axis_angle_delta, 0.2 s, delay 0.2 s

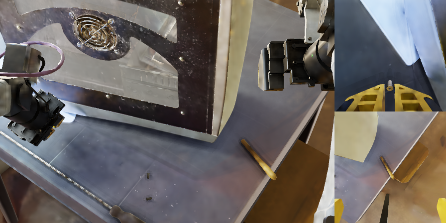R 275 -268 312, 46 2 -89, 3 -100 -1, 93. L 372 178 46, 39 -13 -91, 69 -61 39, 5. Camera -189 -67 833, 61 1 -80, 1 -100 0

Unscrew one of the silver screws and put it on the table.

right position: 0.0 0.0 0.0
left position: -0.3 0.4 -2.2; rotation: 0.57 0.77 -0.29 4.1; gripper: 0.0
